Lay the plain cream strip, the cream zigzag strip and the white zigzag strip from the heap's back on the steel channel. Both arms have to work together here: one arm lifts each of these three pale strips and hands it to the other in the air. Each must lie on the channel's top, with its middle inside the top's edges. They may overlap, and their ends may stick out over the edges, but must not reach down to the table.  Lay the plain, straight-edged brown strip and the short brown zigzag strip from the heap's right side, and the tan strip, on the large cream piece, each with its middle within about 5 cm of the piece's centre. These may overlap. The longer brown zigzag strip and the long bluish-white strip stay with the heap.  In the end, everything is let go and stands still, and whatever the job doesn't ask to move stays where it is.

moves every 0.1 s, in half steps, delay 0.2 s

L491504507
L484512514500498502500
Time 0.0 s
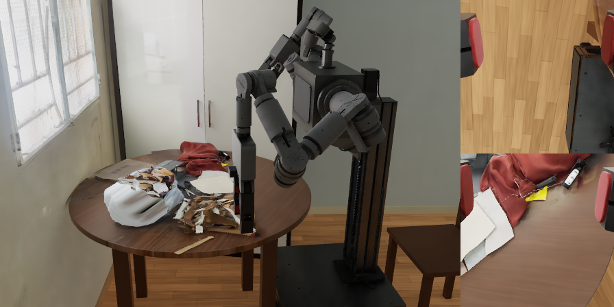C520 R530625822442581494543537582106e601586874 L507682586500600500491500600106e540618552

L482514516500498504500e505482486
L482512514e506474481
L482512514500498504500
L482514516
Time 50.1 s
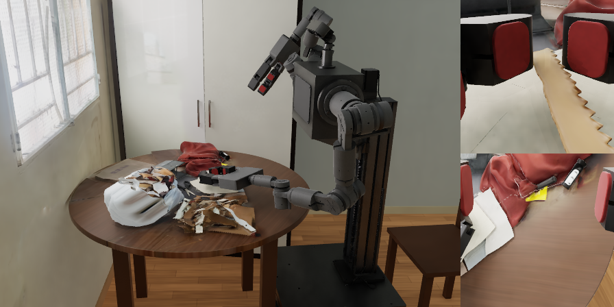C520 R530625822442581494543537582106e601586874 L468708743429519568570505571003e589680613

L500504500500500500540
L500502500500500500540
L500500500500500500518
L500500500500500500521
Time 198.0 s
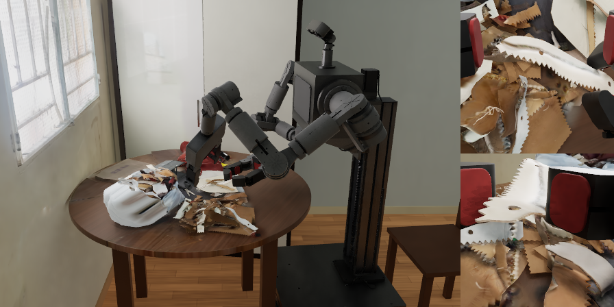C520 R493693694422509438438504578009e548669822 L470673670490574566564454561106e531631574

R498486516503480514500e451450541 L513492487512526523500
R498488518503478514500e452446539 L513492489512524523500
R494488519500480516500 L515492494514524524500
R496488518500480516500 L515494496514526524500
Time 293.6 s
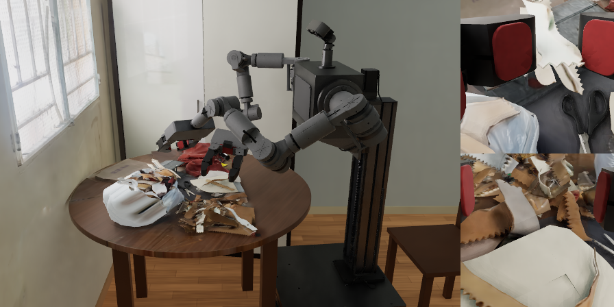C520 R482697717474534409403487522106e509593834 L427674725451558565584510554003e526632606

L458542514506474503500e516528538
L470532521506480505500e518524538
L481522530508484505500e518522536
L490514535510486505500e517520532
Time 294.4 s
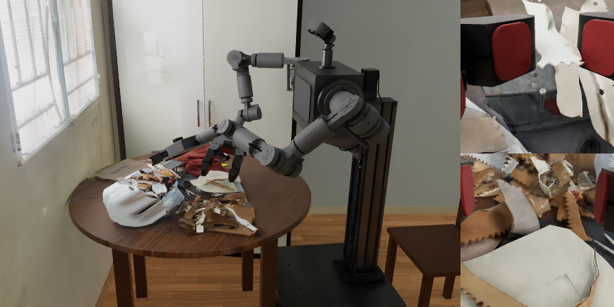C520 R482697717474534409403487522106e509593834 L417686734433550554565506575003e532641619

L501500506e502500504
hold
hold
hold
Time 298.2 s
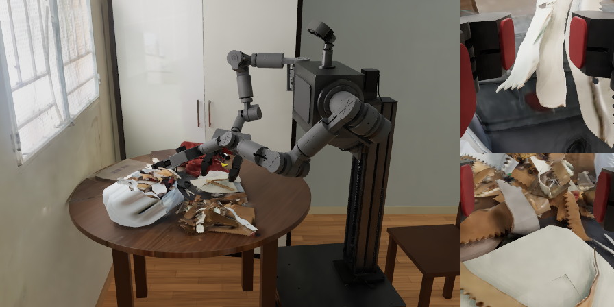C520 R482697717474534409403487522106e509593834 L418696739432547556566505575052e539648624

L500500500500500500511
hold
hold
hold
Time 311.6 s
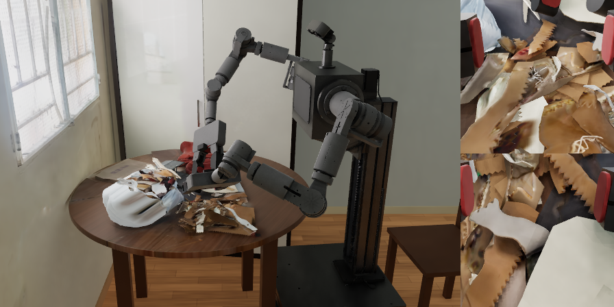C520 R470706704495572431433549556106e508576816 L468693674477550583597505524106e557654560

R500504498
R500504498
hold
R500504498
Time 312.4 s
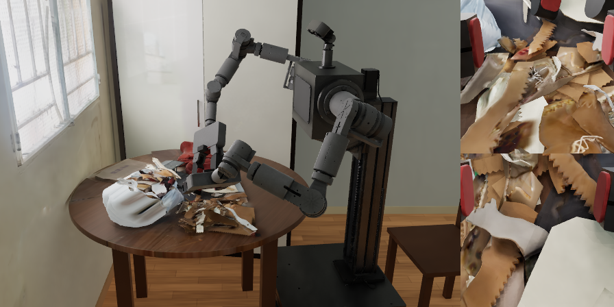C520 R470707704495572431433549556106e507577815 L468693674477550583597505524106e557654560

R500498500
R500496502
hold
R500500498
R500500496
R500500500
R500500500
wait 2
R500498500
R500496498
hold
R500498498
R500500496
R498500496
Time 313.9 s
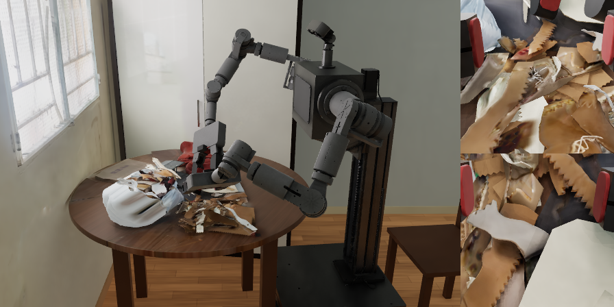C520 R470707703495572431433549556106e507577815 L468693674477550583597505524106e557654560

R500500496
R500500496
R500498496
R498498496
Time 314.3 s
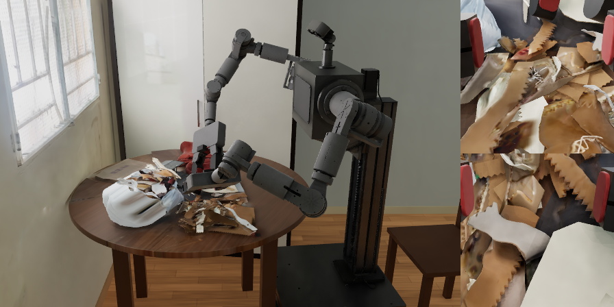C520 R469706703495572431433549556106e507576815 L468693674477550583597505524106e557654560

R499500494
R499500494
R500500496
R500500496
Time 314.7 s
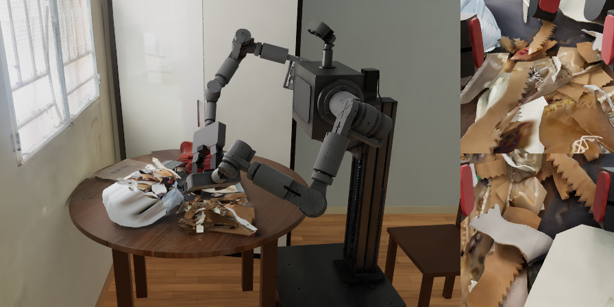C520 R469706702495572431433549555106e507576814 L468693674477550583597505524106e557654560

R499500494
hold
R500500498
R500498496
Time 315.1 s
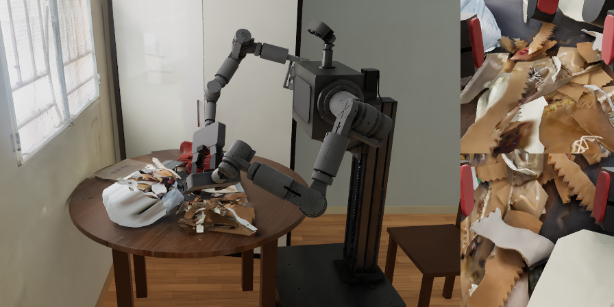C520 R469706701495572431432549555106e507576813 L468693674477550583597505524106e557654560

R498500496
R499500494
R501500494
R500500496
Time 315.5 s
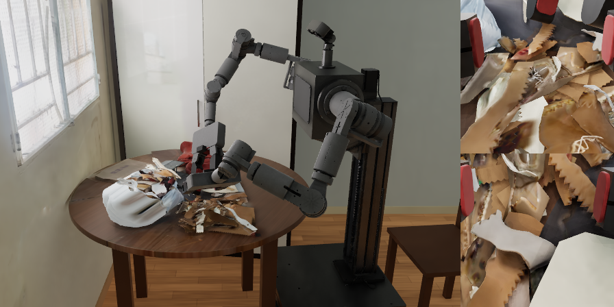C520 R469706700495572431432549555106e507576812 L468693674477550583597505524106e557654560

hold
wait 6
R498502496
R499502494
hold
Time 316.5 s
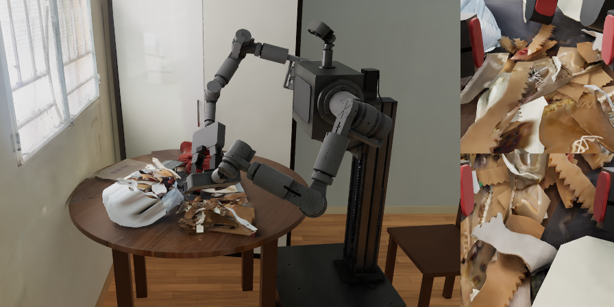C520 R469706699495572431433549556106e507576812 L468693674477550583597505524106e557654560

R500498496
R498498496
R498500496
R498500496
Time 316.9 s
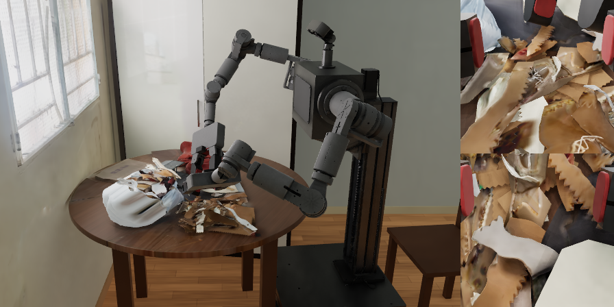C520 R469706698495572431433549556106e507577811 L468693674477550583597505524106e557654560

R498500496
R498500496
R499500494
R501500494
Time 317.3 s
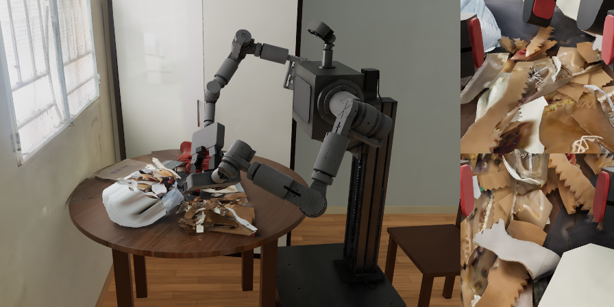C520 R468706698495572431433549556106e506577810 L468693674477550583597505524106e557654560

hold
R500500498
R498498496
R498498496e499496486
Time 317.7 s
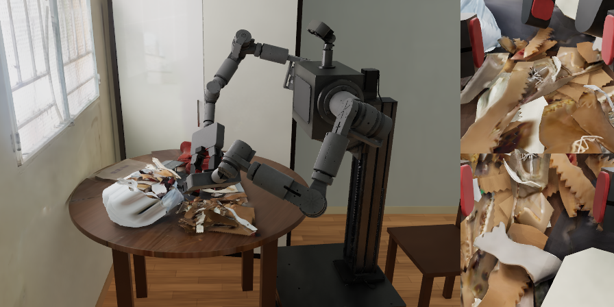C520 R468706697495572431433549556106e506577809 L468693674477550583597505524106e557654560

R498500496
R500500496
hold
hold
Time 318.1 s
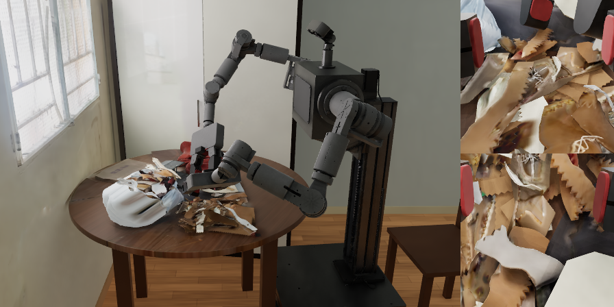C520 R468706696495572431433549556106e506576807 L468693674477550583597505524106e557654560

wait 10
R498500498
R498500496
R499500494
R497500492
R499500494
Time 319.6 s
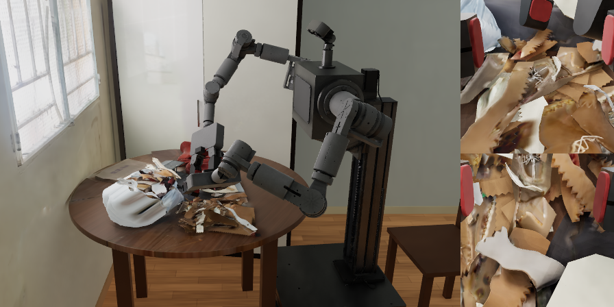C520 R468706695495572431433549556106e506576807 L468693674477550583597505524106e557654560

R498500496
R498500496
R499500494
R500500496
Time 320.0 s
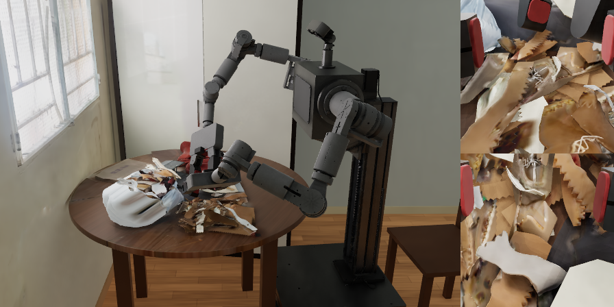C520 R467706694495572431433549556106e506576806 L468693674477550583597505524106e557654560

R500498496
R498498496
R498500496
R499500494
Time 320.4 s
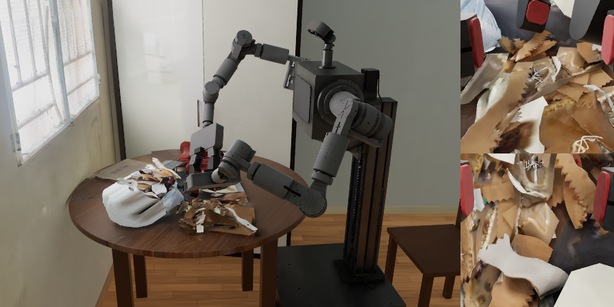C520 R467706693495572431433549556106e506576805 L468693674477550583597505524106e557654560

R498500496
R498500496
R498500496
R498498496
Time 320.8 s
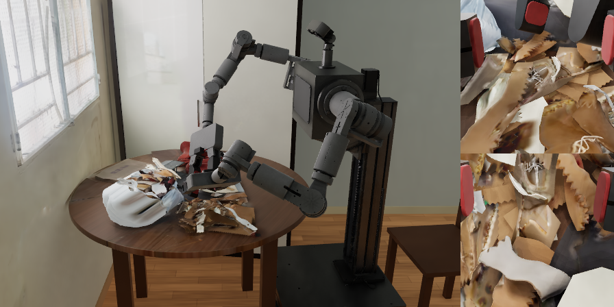C520 R467706693495572431433549556106e506577805 L468693674477550583597505524106e557654560

R498498496
hold
hold
hold
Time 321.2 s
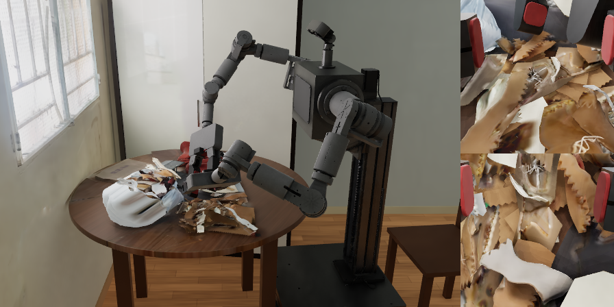C520 R467706692495572431433549556106e506577804 L468693674477550583597505524106e557654560

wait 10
R502492504498498500500
R503486510494496499500
R504490517492494499500
R506494519492494499500
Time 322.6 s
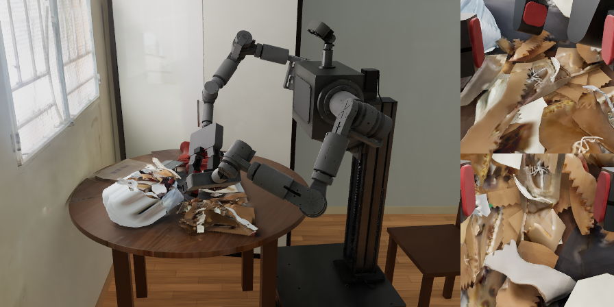C520 R467704692496570429432550553106e506578806 L468693674477550583597505524106e557654560

R506496519492494499500
R504498517494496501500
R506498515494496501500
R503496510
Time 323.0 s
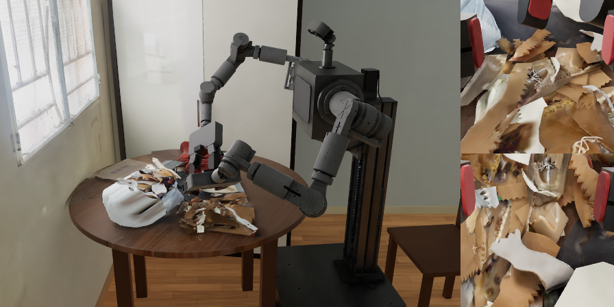C520 R468703695499567425430553548106e505582813 L468693674477550583597505524106e557654560

R503502510496498500500
R503502508496496500500
R503502510
R505504511498498500500
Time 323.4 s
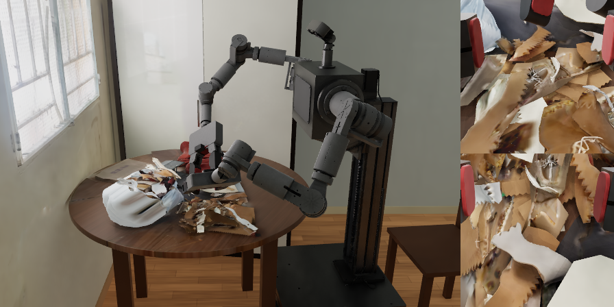C520 R469702697501564423429555544106e506585817 L468693674477550583597505524106e557654560

R503502508496496500500
R503502508
R503502506498498500500
R502502504
